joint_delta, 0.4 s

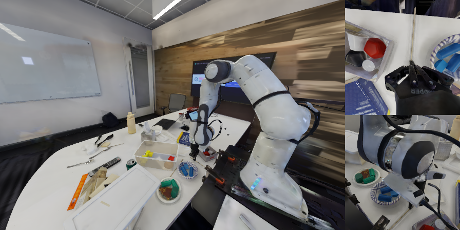R joints -12 44 -2 -142 -17 180 4, 373 -75 25, -10 -1 -99, 3 100 -1, 3. Camera 81 547 649, 63 -70 -34, -74 -68 3

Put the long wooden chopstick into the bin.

R444356584513536326482497
